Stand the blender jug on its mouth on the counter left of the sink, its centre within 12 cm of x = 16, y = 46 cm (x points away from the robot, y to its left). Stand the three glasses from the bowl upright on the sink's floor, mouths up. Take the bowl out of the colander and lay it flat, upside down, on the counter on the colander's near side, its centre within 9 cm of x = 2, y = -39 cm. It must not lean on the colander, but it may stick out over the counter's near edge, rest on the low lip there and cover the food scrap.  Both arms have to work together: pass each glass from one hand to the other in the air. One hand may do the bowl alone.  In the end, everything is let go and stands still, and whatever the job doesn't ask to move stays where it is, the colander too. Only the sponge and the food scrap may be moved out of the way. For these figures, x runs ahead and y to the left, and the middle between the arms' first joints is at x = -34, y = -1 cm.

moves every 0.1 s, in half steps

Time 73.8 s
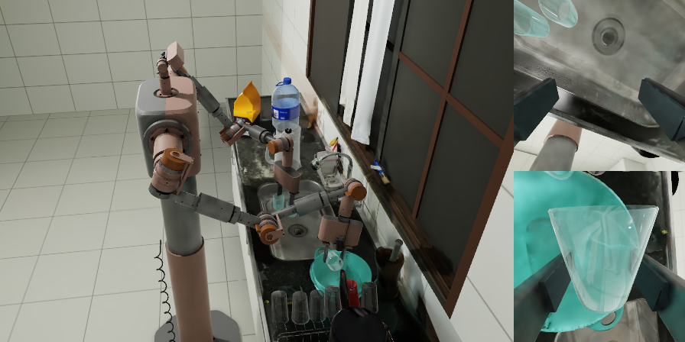C535 R575802544484593466401483501052e512754542 L537813650499600501559501419078e484754709

R481492546495472483500
R477490557493466479500
R475494557493466479500
R477494557493468479500
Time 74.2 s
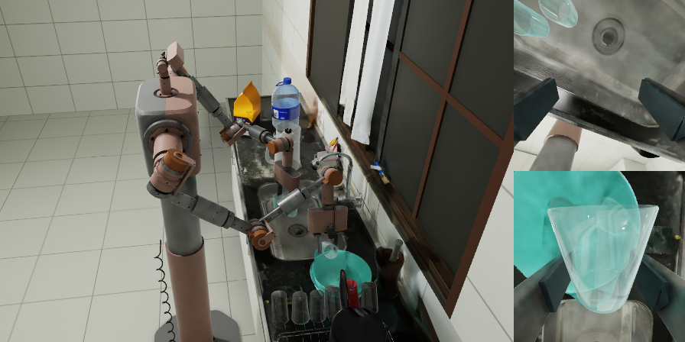C535 R571800556506592461403497478052e504764544 L537813650499600501559501419078e484754709

R477496557493468479500
R477500557493466479500
R477504555493466481500
R478508553493468481500
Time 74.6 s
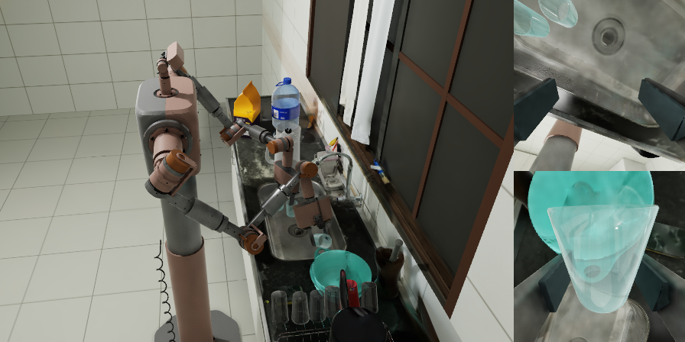C535 R566800567529587461411509455052e495772544 L537813650499600501559501419078e484754709

R478512553493468479500
R478516553493466479500
R478518553493466481500
R478522551493466481500
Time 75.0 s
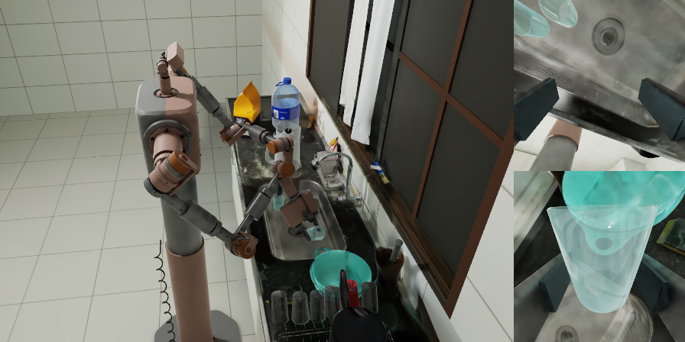C535 R562802578548581466425518436052e487779542 L537813650499600501559501419078e484754709

R478526551493466479500
R478528549493466481500
R478528549493466481500
R478526549493468481500e452524470
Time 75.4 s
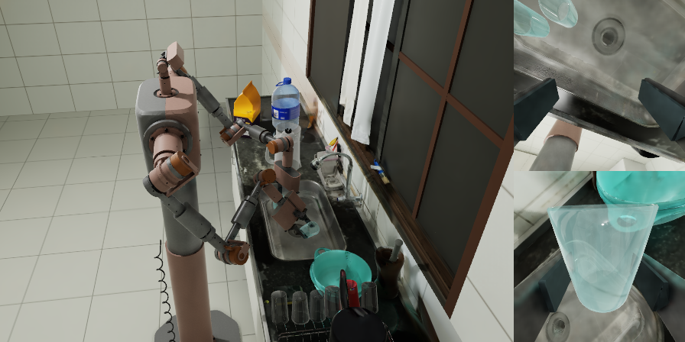C535 R558808590569569478449525417052e478784535 L537813650499600501559501419078e484754709

R476528551493466481500e454522471
R476530553495466481500
R476530551493468481500
R476528553493468479500
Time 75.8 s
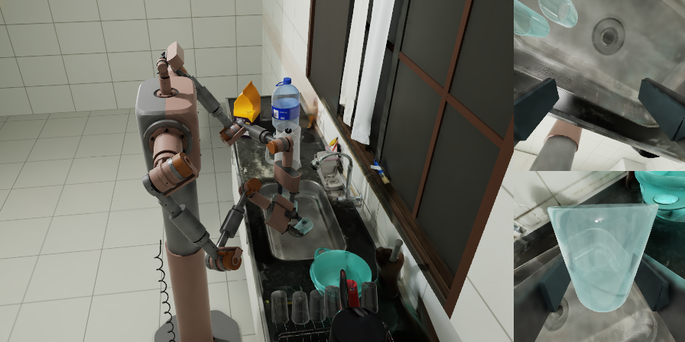C535 R554813602582557494475527407052e470788529 L537813650499600501559501419078e484754709

R475530555493466479500
R475532555493466481500e452514481
R473532555493468481500e441518487
R471536556493468481500
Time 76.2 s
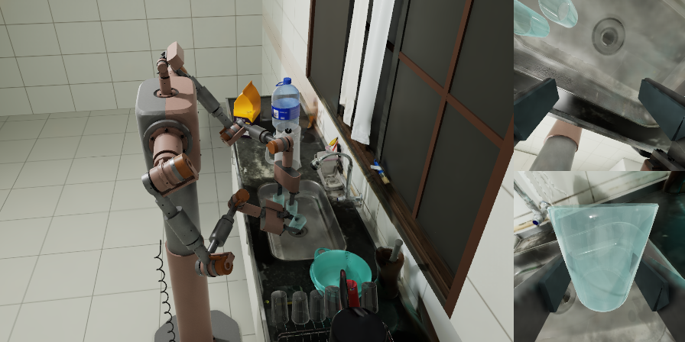C535 R549819614589544513502524403051e462790524 L537813650499600501559501419078e484754709

R471536558491468480500
R473534559491468478500e456510497
R475532559493466479500e445514502
R483524530496482489500
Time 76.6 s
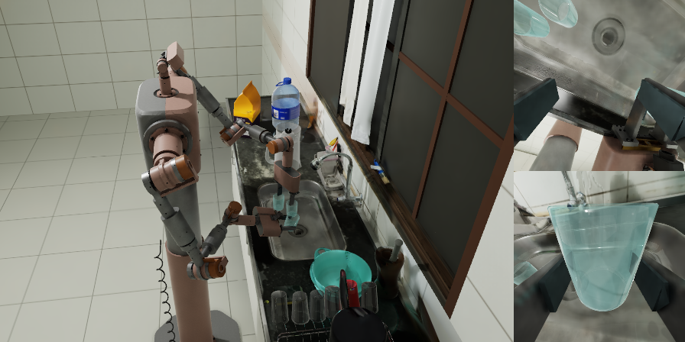C535 R544826624590532531527516405051e455791523 L537813650499600501559501419078e484754709

R485522532495484491500
R482522552495474483500e472506512
R480522562495472483500e464508521
R481520556494478487500
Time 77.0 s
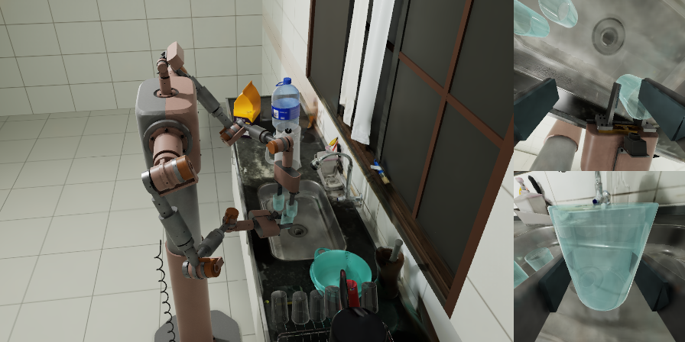C535 R540831634586524545544509411051e451792525 L537813650499600501559501419078e484754709

R489512533497488493500
R495504530499490494500e474504522
R497502536497490493500e467506531
R497502534497492495500
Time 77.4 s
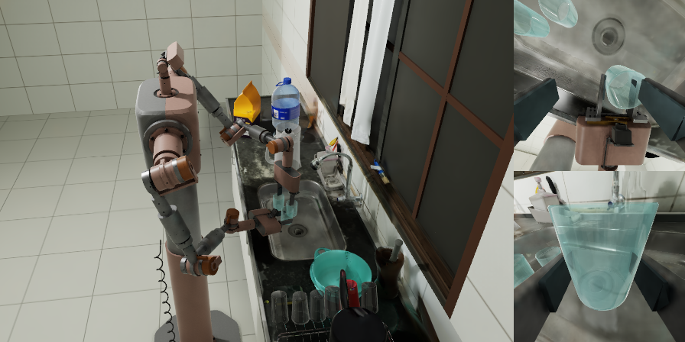C535 R540831641584520551551505414051e448793530 L537813650499600501559501419078e484754709

R499502520500494498500
R499500518501494496500e479502519
R499500520499494496500e472502524
R500500516
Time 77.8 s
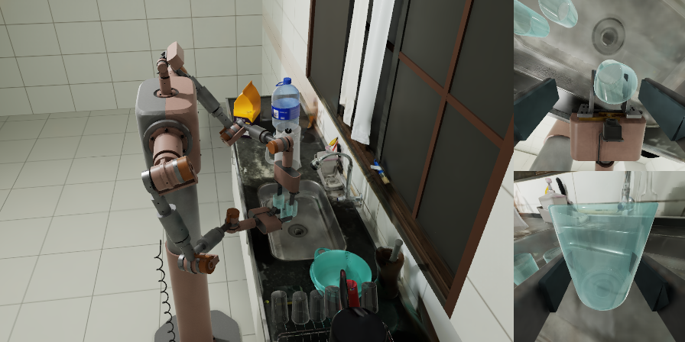C535 R540831646582518554555503416051e446793533 L537813650499600501559501419078e484754709

R498500514500498498500
R500500514498496498500
R500500514498496498500
R498500516500496498500e490500515
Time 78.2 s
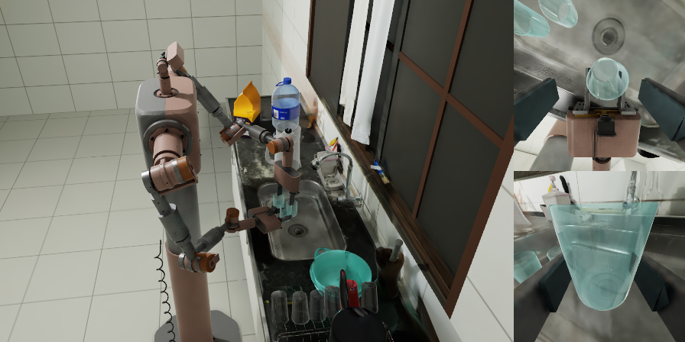C535 R540831649581518556557501418051e446793535 L537813650499600501559501419078e484754709

R498500510e484500514
hold
hold
hold
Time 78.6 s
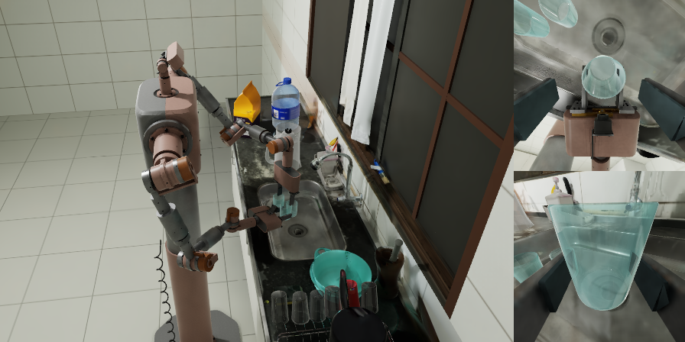C535 R540831649581517557557501418051e445793537 L537813650499600501559501419078e484754709

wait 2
L502510498500500502500
L503518496497500504500
L503518496
L502518498497500504500
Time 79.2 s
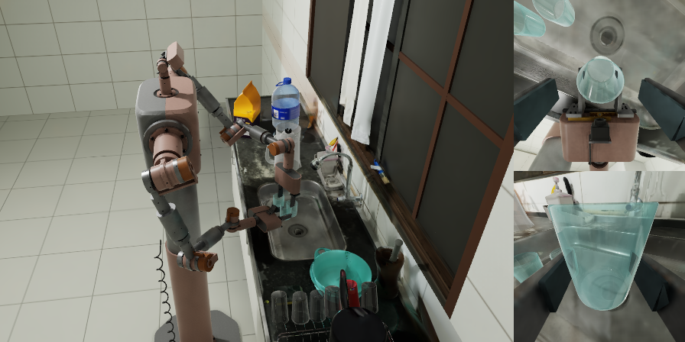C535 R540831650580517557557501418051e444793537 L538816649498600500559501419078e484754709

L502514498
L500512500
L500512500
L500512498
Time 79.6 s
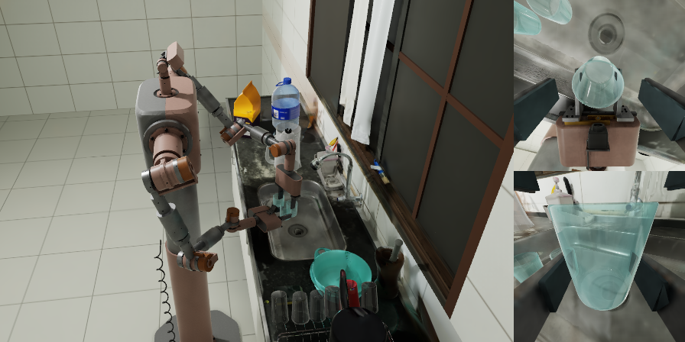C535 R540831650580517557557501418051e444793537 L538818649498600499559500419078e484754709

L500512498
L500510500498500502500
L500510500
L500508500
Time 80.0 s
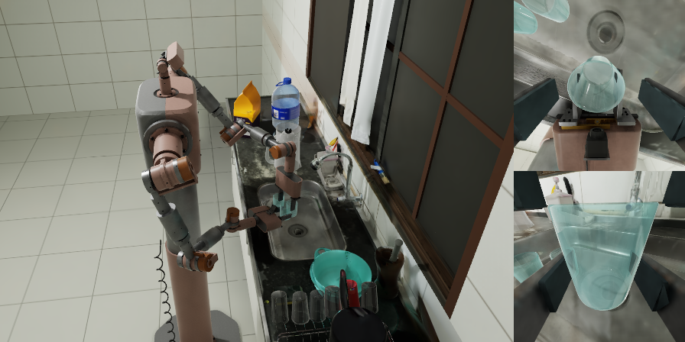C535 R540831650580517557557501418051e444793537 L538820648497600498558500419078e484754709

L500508500
L500506500
L500504500
L500504500500500500495
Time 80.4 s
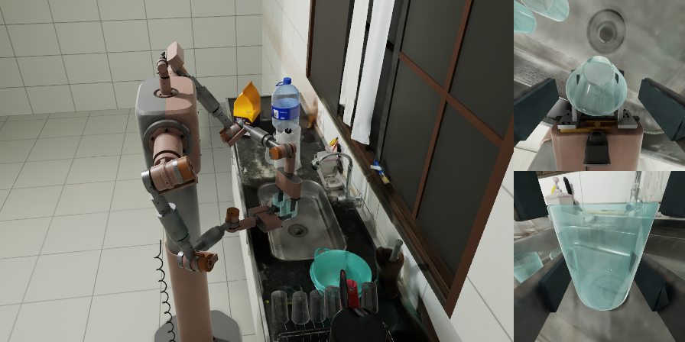C535 R540831650580517557557501418051e444793537 L538821648497600498559500419077e484754709

L500506500500500500495
L500506502500500500491
L500506500500500500491
L500506500500500500494
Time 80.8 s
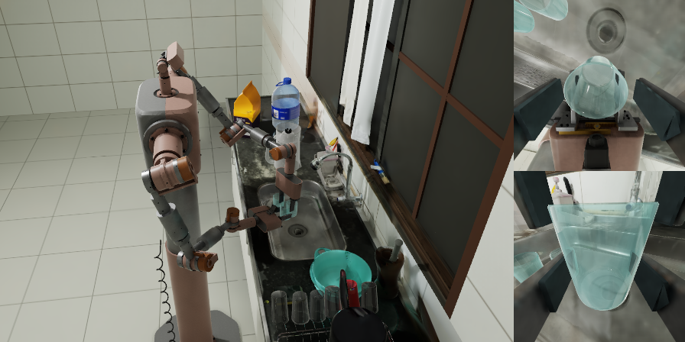C535 R540831650580517557557501418051e444793537 L538822648497600497559500419067e483755709

L500506500
L500504500
L498504500
L498506500
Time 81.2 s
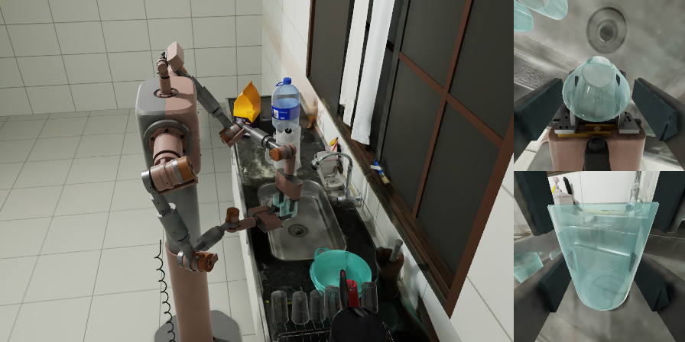C535 R540831650580517557557501418051e444793537 L538823648497600497559500419066e483755709

L500506500
L500506500
L500504500500500500495
L500500502500500500495
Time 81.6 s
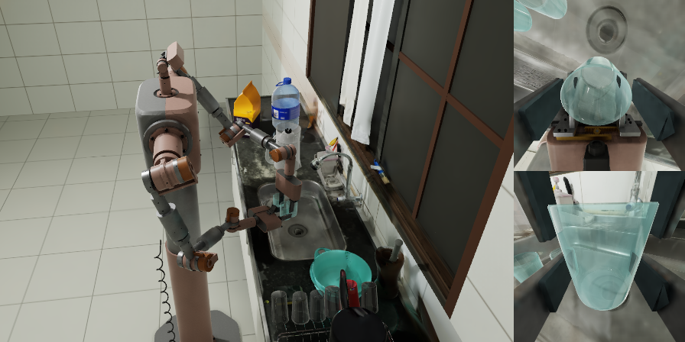C535 R540831650580517557557501418051e444793537 L538824648497600497559500419063e483755709

L500500500500500500491
L500502500500500500491
L500500500500500500491
L500500500500500500491
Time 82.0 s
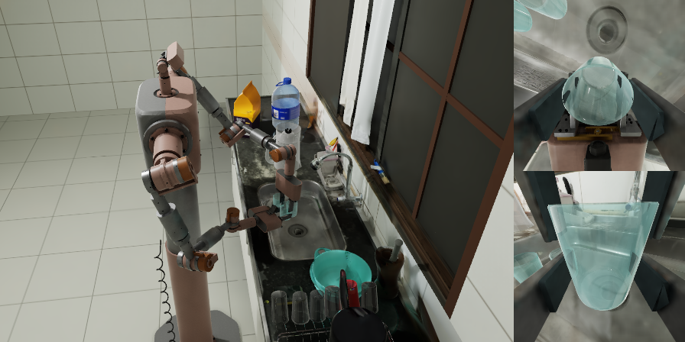C535 R540831649581517557557501418051e444793537 L538824649497600497559500419054e483755709

L500500500500500500491
L500500500500500500495
L500500500500500500495
L500500500500500500495
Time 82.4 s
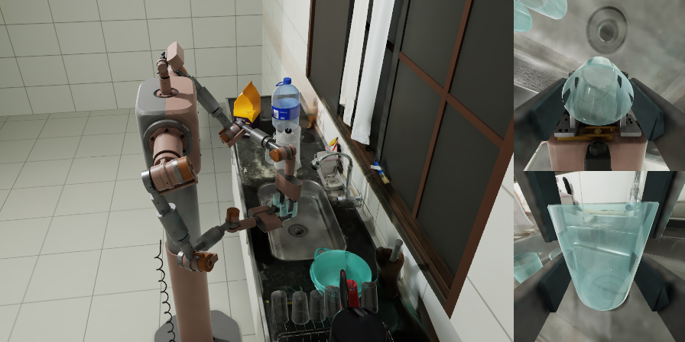C535 R540831649581517557557501418051e444793537 L538824649497600497559500419054e483755709

L500500500500500500506
hold
hold
R500500500500500500527
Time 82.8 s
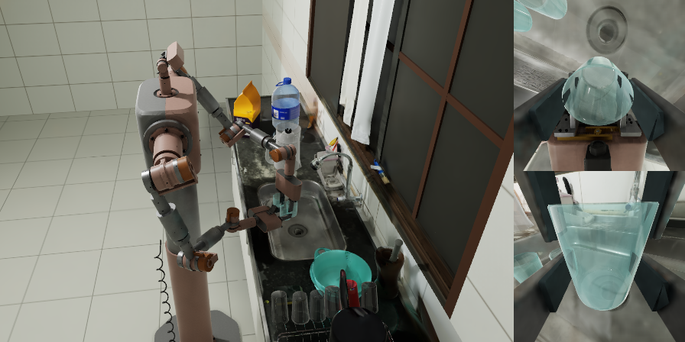C535 R540831649581517557557501418051e444793537 L538824649497600497559500419054e483755709

R500500500500500500527
R500502498500500500510
hold
hold
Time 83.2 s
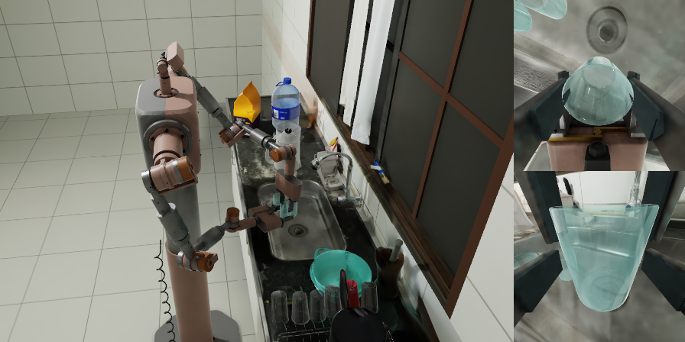C535 R540831649581517557557501418078e444793536 L538824649497600497559500419054e483755709

hold
R476494482
R455488465
R465494474
R490490460498502502500
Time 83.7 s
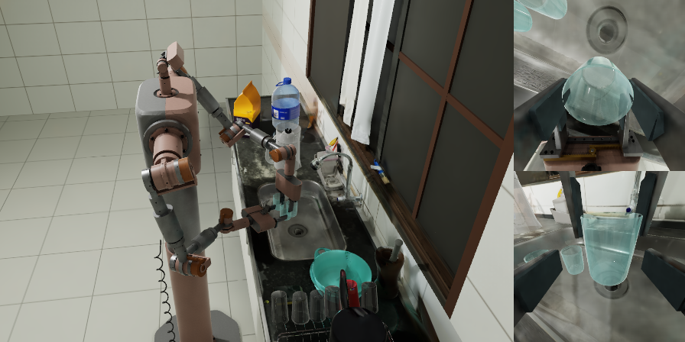C535 R533828646580517558558501419078e438793531 L538824649497600497559500419054e483755709

R499480441494502501500e462498458
R500484458
R513486457498504502500
R522480447494504501500
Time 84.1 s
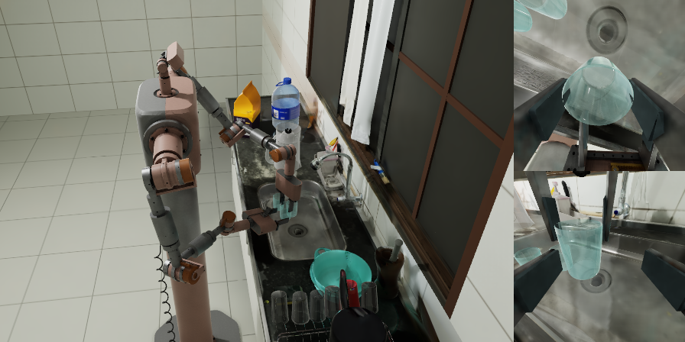C535 R534825636581520555557497418078e435793524 L538824649497600497559500419054e483755709

R522476449
R525478443496504501500
R528476437492504501500
R525476445496502501500
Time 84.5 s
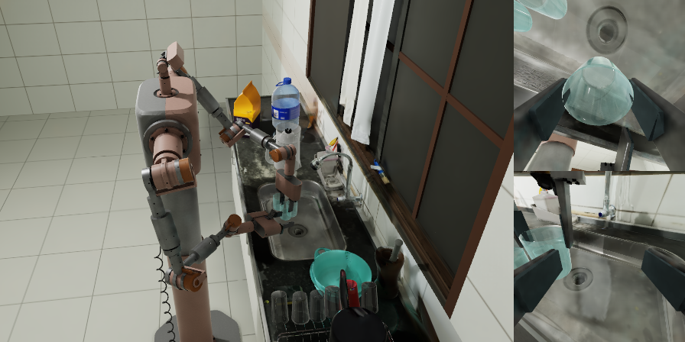C535 R539820624582523552555494417078e439791513 L538824649497600497559500419054e483755709

R523476445494502501500
R526476439492504501500
R525478445494502501500
R525478445494502499500
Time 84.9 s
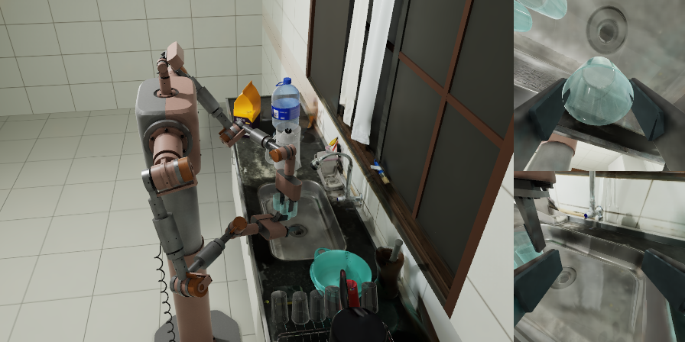C535 R544815613583526550553490416078e445788502 L538824649497600497559500419054e483755709

R525476441494504499500e515482456
R524478447494504501500e512482461
R525476445494504501460
R527474439494504501460
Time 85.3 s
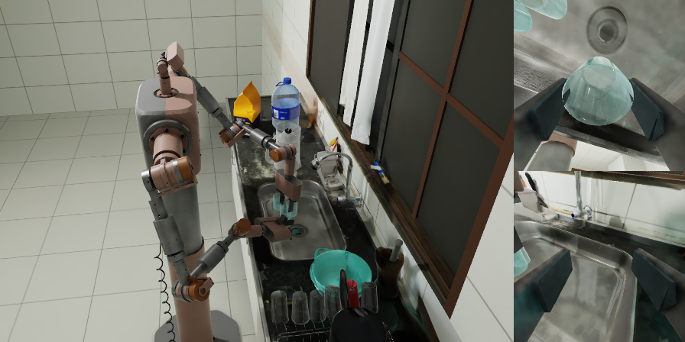C535 R549811602584529547552487415050e448784493 L538824649497600497559500419054e483755709

R525478445494502501462
R525476443492502499477
R528474437492504499492
R525478445494504501500
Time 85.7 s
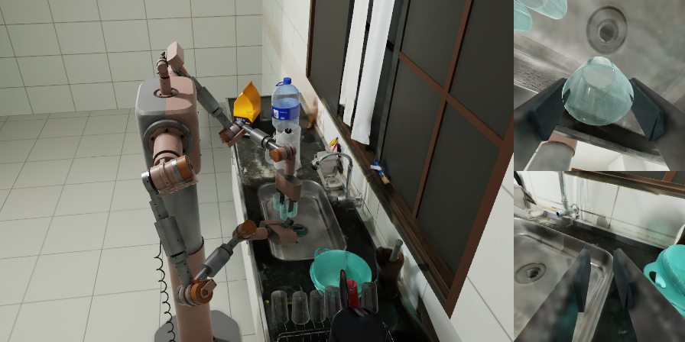C535 R554806590585531543550482415021e453778484 L538824649497600497559500419054e483755709

R525478445494502501500
R526474439492502501500
R525476445492504499500e503476468
R525476445494504499500e498476471
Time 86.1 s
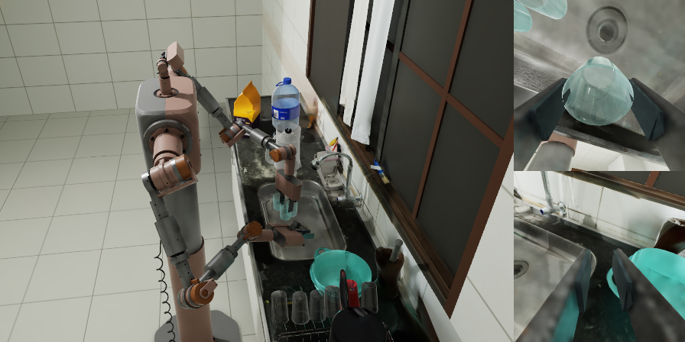C535 R560800578586533540548478415020e456772476 L538824649497600497559500419054e483755709

R527474443494504501500
R522478447494502501500
R513486468
R514494474496502499500
